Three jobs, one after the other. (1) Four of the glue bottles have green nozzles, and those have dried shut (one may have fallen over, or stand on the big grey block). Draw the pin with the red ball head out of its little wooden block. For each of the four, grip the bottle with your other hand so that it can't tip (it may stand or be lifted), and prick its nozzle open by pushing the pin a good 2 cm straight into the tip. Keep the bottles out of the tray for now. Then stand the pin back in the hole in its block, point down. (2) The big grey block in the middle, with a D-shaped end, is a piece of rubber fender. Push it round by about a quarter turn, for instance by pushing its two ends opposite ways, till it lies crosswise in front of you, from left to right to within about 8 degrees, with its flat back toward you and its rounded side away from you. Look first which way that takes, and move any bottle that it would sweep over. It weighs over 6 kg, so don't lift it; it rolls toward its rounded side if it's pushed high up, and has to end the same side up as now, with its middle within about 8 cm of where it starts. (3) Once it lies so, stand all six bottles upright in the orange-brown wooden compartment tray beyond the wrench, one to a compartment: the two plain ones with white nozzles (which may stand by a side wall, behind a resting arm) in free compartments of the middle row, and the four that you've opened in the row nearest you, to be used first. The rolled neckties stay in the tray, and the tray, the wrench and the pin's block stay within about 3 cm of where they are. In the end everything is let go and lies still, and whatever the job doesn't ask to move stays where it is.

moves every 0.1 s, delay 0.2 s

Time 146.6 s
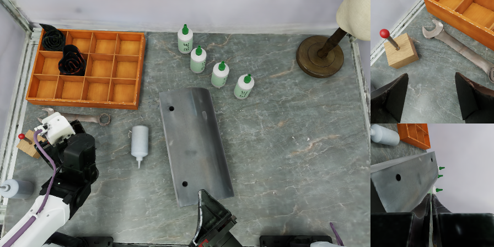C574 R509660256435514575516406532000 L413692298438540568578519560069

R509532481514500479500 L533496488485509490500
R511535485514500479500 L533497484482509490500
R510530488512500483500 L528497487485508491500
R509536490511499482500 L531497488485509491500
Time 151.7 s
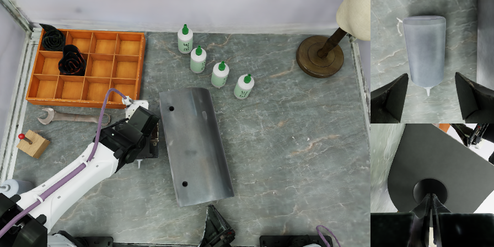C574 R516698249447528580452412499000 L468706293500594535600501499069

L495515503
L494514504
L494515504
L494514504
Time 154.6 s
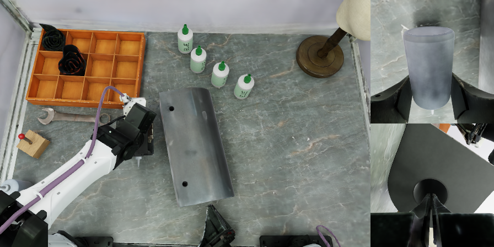C574 R516698249447529579452412500000 L466701296501592538600498502050

L466501488500479499490
L465508487500478499490
L472505491502480498490
L470501496505478497490
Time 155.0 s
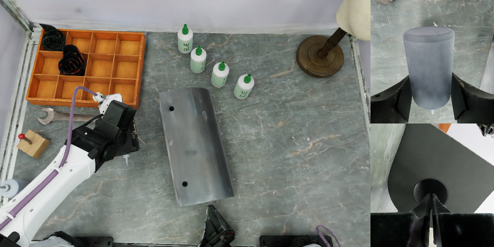C574 R516698249447529579452412500000 L455701292494593536598499521050

L468500500507475497490
L475499501507480497490
L472500500507477498490
L470500500508476498490
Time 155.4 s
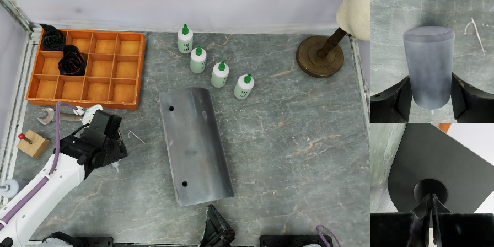C574 R516698249447529579452412500000 L444705288487594532591499541050

L465500497508472498490
L461499495507470498490
L464495497507469499490
L468494497506469500490
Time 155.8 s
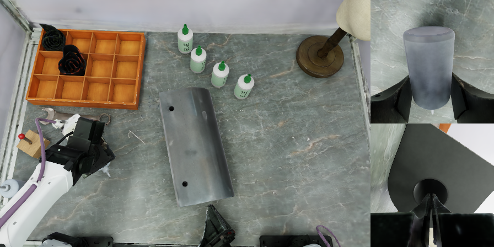C574 R516698249447529579452412500000 L434708284480594529579498561050

L471492495505470500490
L471490491503469501490
L472488487502469501490
L473487485501468501490
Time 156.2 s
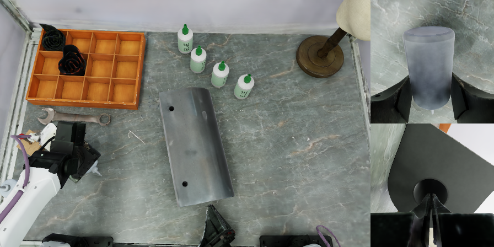C574 R516698249447529579452412500000 L425708283474593526560495580050

L475488484501468501490
L475489485500468502490
L479496488501473502490
L482503492501477502490
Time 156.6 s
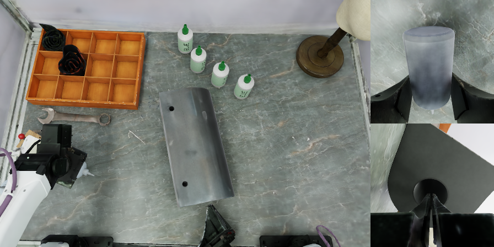C574 R516698249447529579452412500000 L418706278468594516534496594050

L488508497502485503490
L492512497501490503490
L495509500501494503490
L495506501501496502490
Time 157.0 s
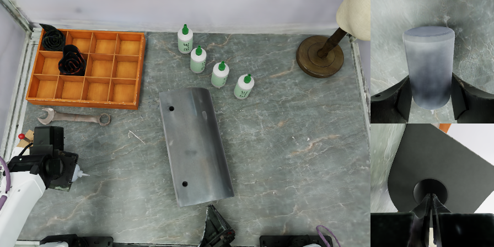C574 R516698249447529579452412500000 L415708275466594510519497598050

L495504501501497503490
L496505498499497503490
L496506496498498502490
L496505495498497502490
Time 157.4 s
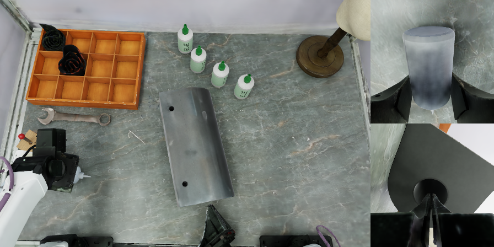C574 R516698249447529579452412500000 L414711274466594508517498598050

L495505495498497502490
L496503497499498502490
L496502499499498502490
L497501498
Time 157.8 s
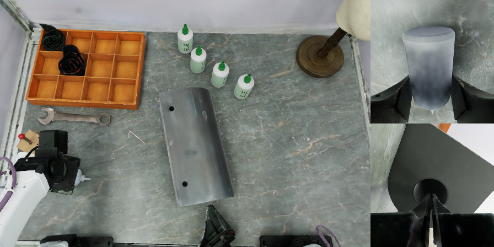C574 R516698249447529579452412500000 L414713273465594506517500598050

L498501498
L498501498
L498501498
L499501498
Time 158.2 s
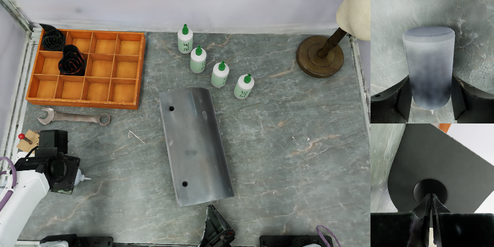C574 R516698249447529579452412500000 L414713273465593506517500599050

L499501498
L499501498
L499501498499498501519
L499501498499499501519
L499501498499499501518
L499499498
L499499499
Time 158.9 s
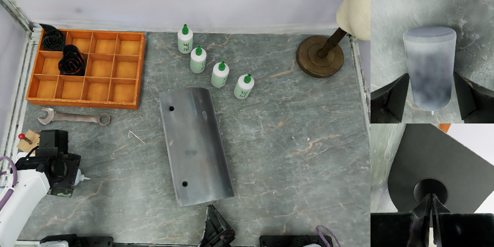C574 R516698249447529579452412500000 L414714273465593505516501599068

L499499499
L499499499
L502494498
L505488498
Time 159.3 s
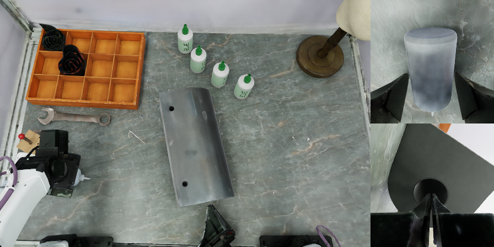C574 R516698249447529579452412500000 L414714273464593505515501599068

L508483499
L510478501
L512471505
L513466506
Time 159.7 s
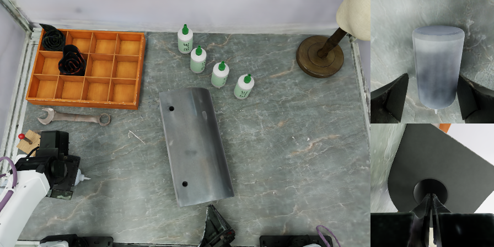C574 R516698249447529579452412500000 L415712271464593503514503599068

L518462510503502497516
L524459514503505494516
L527461515503506492512
L533465520503509488500
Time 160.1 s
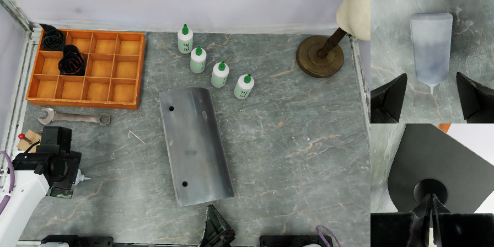C574 R516698249447529579452412500000 L418703274464593506516500599083

L537470522503511484500
L537475522503512484500
L539478525503515483500
L542479526504518482500
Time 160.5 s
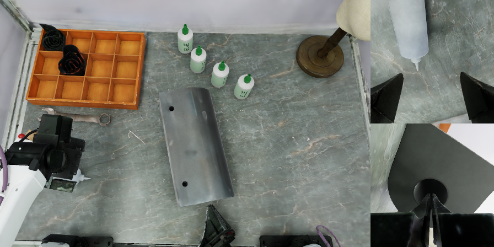C574 R516698249447529579452412500000 L425693281473595513521493598083

L539480525504517483500
L540477527506518483500
L542475529507519482500
L540476528507518484500
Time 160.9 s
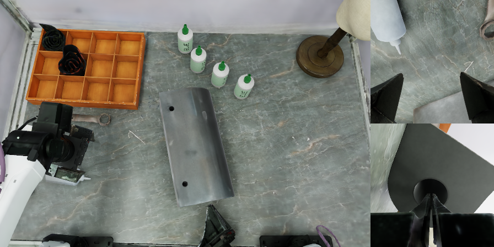C574 R516698249447529579452412500000 L433689286487598517530488595083

L541473530508519483500
L543472531509520482500
L540473529509519483500
L542471530510520482500
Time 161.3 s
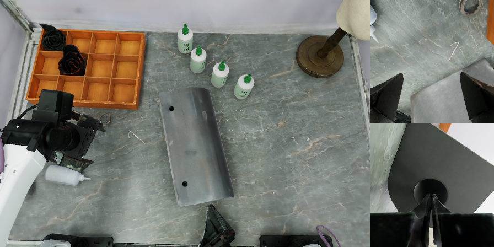C574 R516698249447529579452412500000 L441684293501598521539480590083

L544469531511521481500
L540470528510519483500
L542468530511520481500
L544466530511521480500
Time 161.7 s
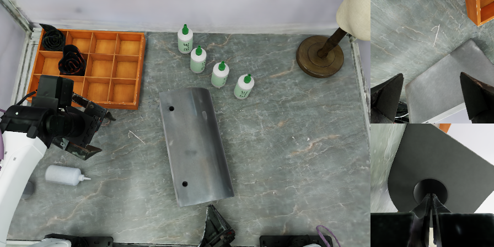C574 R516698249447529579452412500000 L448678301516596525547471583083

L540469527511519482500
L541467528511520481500
L543466528511521479500
L539468525510519481500
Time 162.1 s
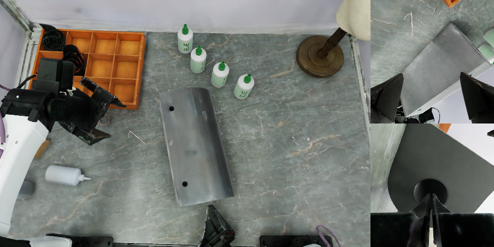C574 R516698249447529579452412500000 L456673307530591527552461576083

L541469525511521479500
L542468523511522478500
L546466528513524475500
L547467529514525473500
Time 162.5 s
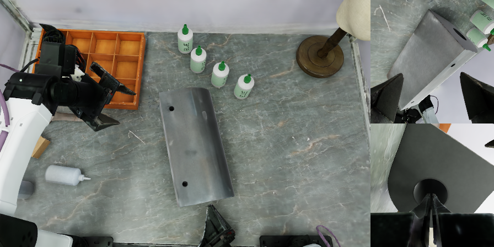C574 R516698249447529579452412500000 L462669314544586526554451569083

R500500507500504500500 L547470526514526473500
R500500514500508500500 L547471524515527472500
R501500520500510500500 L545471523517527471500
R499499520500511500500 L544473520517526471500
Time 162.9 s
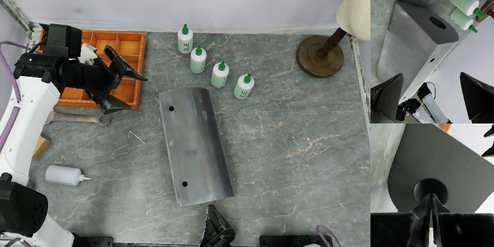C574 R517698250448529580452412500000 L471665323563575522554438557083

R497498517500509500500 L542475517517526470500
R496497514500508500500 L539476515518525471500
R496498509501505499500 L532476509516521475500
R497497506501504498500 L527477505516519476500
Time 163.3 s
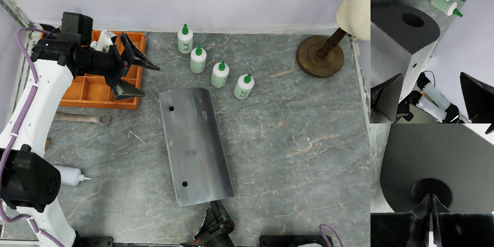C574 R518697257458528586454411507000 L481665332581557513548423542083

R498494507501504498500 L524476503515518477500
R499491507501504498500 L523477504516517478500
R499490506502504499500 L521479504515516480500
R499487505502504501500 L519482501514515481500
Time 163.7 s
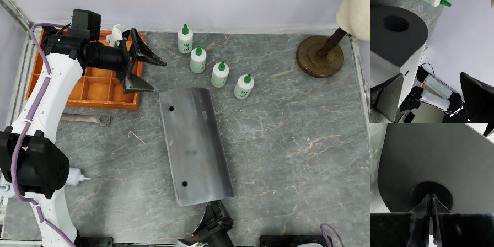C574 R518698258460530586452412508000 L484665334588547508541416534083

R500484506503505502500 L518481500514515481500
R500481506503505502500 L518481500514515480500
R501479507503506503500 L518482500514515479500
R501479507504506504500 L516482498512514482500
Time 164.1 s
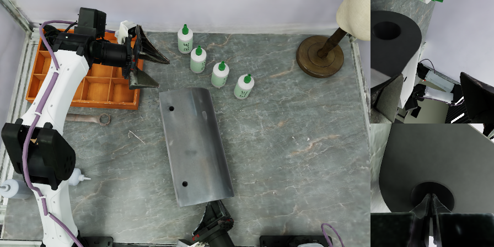C574 R518698258459533585450414509000 L487666336593538504535410527083

R500478507505507504500 L513481496511511485500
R501478508506508505500 L511479495510509487500
R501478508506508505500 L509478492508508489500
R500478508506508505500 L509479492508508489500
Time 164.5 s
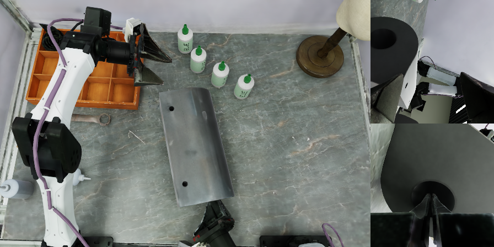C574 R518699258458535584448415510000 L489667338595530500530407521083

R500478508506508506500 L508480492508508490500
R500478507507508506500 L508481493507507491500
R500478507507508506500 L506484495505505492500
R500478508507508506500 L503491497502503495500
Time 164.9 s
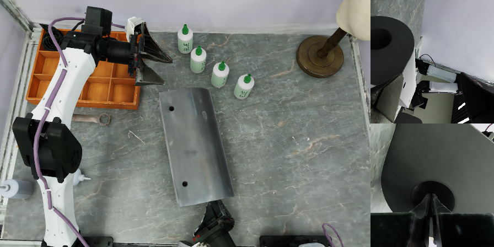C574 R518699258459536584447416510000 L491663337597526497526405515083

R500478508507508506500 L500497499500501497500
R500478508507508506500
R500478507507508506500
R500478508507508506500 L498502500
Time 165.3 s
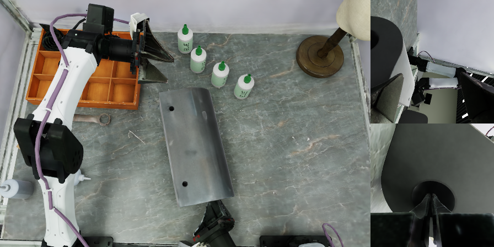C574 R518699258459536584447416510000 L492661336598521495522403512083

R500478508507508506500 L498503500
R500478508507508506500 L498502500
R500478507507508506500
R500478507507508506500
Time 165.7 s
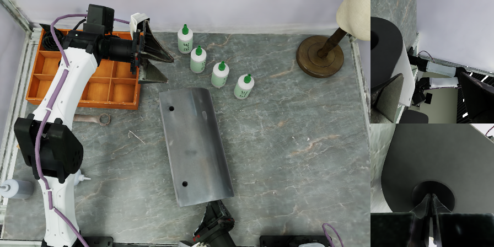C574 R518699258459536584447416510000 L492661336598521495521403512083

R500478508507508506500
R500478508507508506500
R500478508507508506500
R500478508507508506500
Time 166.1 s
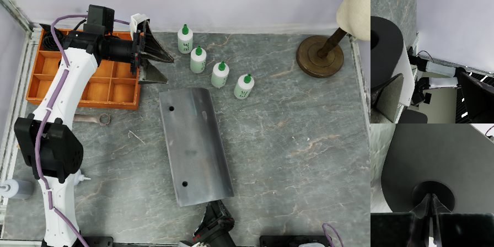C574 R518699258459536584447416510000 L492661336598521495521403513083

R499480506506507506500
R497483504505505506500
R496485502504503507500
R495486501503502507500
R495486501503502507500
R495486501503503507500
R495486501503503507500
R495486501503503507500
R495486501503502507500
R495486501503502507500
R495486501503502506500
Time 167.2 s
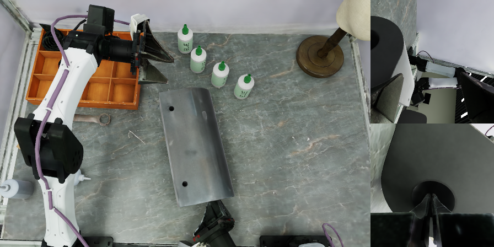C574 R518699258458536584447416510000 L492662336598521495522403513083

R496487501503502506500
R496488500503502505500
R497490499503501504500
R498490499503501503500
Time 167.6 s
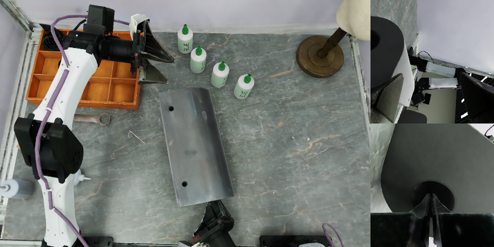C574 R518698258458536583448415510000 L492662336598521495522403513083

R498490500503502503500
R499490500503502504500
R499490501503502504500
R498490500503502503500
R499490501503502503500
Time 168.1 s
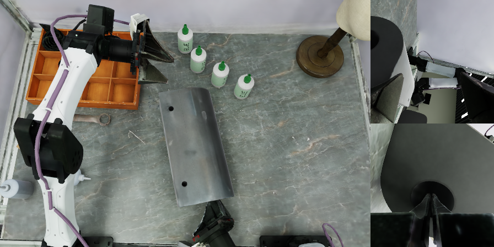C574 R518698258458536583448415510000 L492661336598521495522403513083

R499491501503502503500
R499491501503502503500
R501489502504504504500
R504487504505505504500
R506485506506507505500
R509482507507509505500
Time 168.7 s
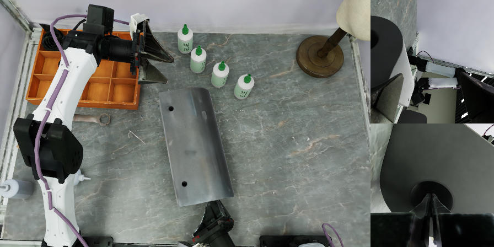C574 R518698258458535583449415510000 L492661336598521495522403513083

R511480508508510506500
R513478508509511506500
R515476509510513507500
R517473511512514507500
R519471512513516507500
R521469513514517508500
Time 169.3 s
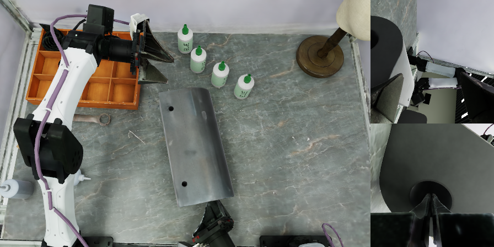C574 R517698258457535583450414510000 L492661336598521495522403513083

R523466514515519508500
R525464515516520509500
R527464516516520508500
R529464516516520508500
R531464517516520507500
R533464517516520506500
R533464517516520505500
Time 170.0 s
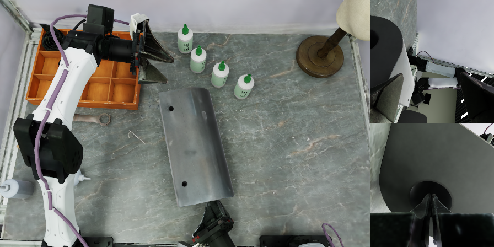C574 R518698258457534584452413511000 L492661336598521495522403513083

R532465517515520505500
R531465517515519504500
R531465517515519503500
R530465516515518503500
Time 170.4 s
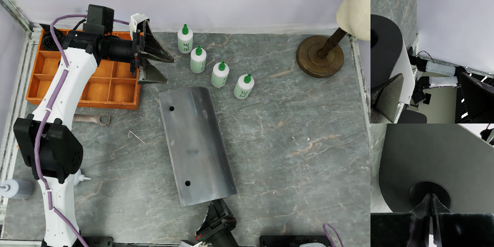C574 R520697259458534584453413512000 L492661336598521495522403513083

R528466516515517502500
R526466515515517503500
R525466515515516502500
R524466514515516502500
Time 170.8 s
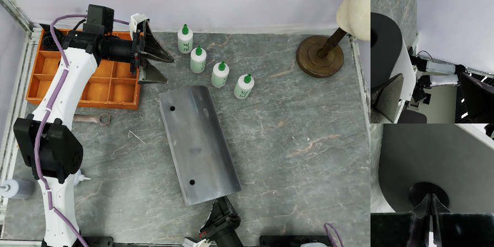C574 R523697260461534585453413513000 L492661336598521495522403513083

R524466514514516502500
R524466514514516502500
R523466514514515502500
R522467514514515502500
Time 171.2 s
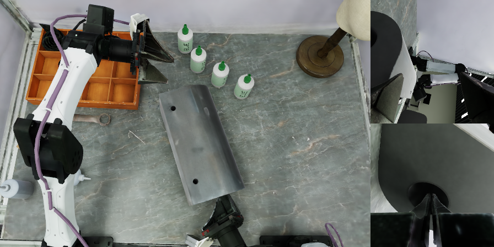C574 R526697261463535586452414514000 L492661336598521495522403513083

R500500500500500500500
R500500500
R495500497
R496499499
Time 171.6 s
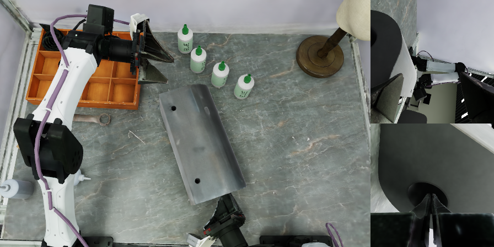C574 R527697261463535586452414515000 L492661336598521495522403513083

R499496501502503501500
R501493502504505502500
R503489503505507503500
R506486505507508503500
R508483506509510503500
R510480507510511503500
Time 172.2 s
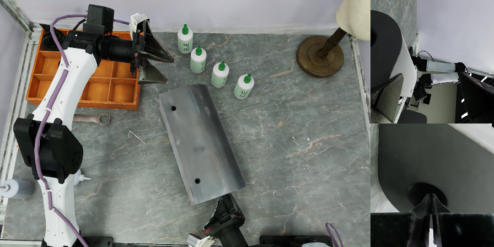C574 R527697261463535586454413516000 L492661336598521495522403513083

R512477508512513503500
R515474509513515504500
R516470510515516504500
R518467511516518505500
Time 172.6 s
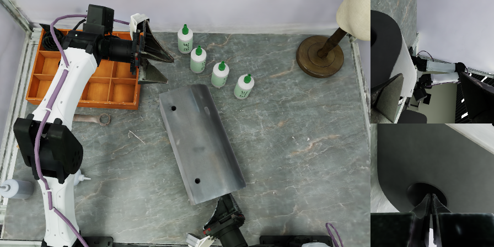C574 R526697261463535586456412516000 L492661336598521495522403513083

R520467511516517503500
R521467512516517503500
R522467513516517502500
R524467513515517501500
R525467514515517501500
R526467515515517500500
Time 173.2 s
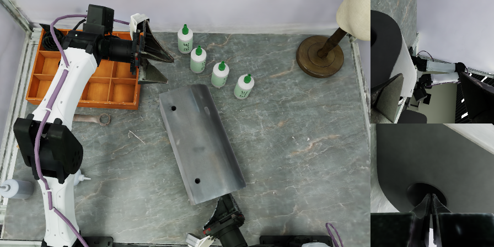C574 R526697261463535586457412517000 L492661336598521495522403513083

R525467514515517499500
R523467513515515499500
R522467513514515499500
R521467513514514499500
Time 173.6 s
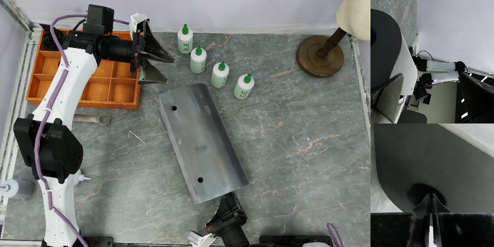C574 R529696262466535587456412518000 L492661336598521495522403513083

R520467513514514499500
R519467513514513498500
R518466512514513498500
R518466512514513499500
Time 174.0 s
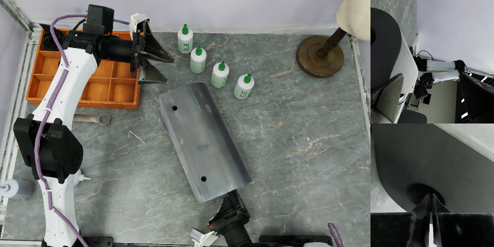C574 R531696264468536588455413520000 L492661336598521495522403513083

R518466512514513499500
R517466513514513499500
R517466513514513499500
R517465513514513498500
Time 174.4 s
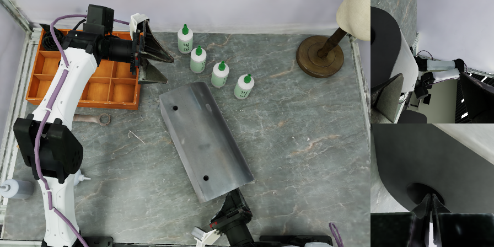C574 R533696264470538587454414522000 L492661336598521495522403513083

R516465513514513498500
R516465513514513498500
R516465513515513499500
R515465513514513499500
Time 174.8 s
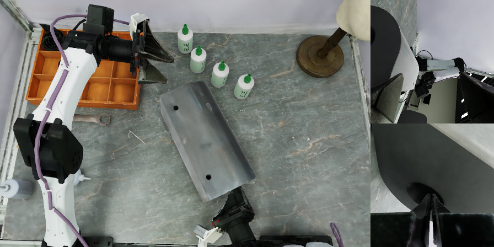C574 R535696265472540587453415523000 L492661336598521495522403513083

R515464513514513499500
R514464513514512498500
R514464513514512498500
R513464513514512498500
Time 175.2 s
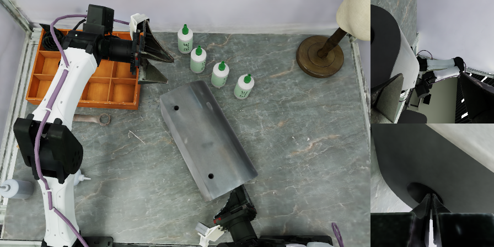C574 R536696266474541587452416525000 L492661336598521495522403513083

R513464513514512498500
R513464514514512498500
R513464514514512498500
R512464514514513498500
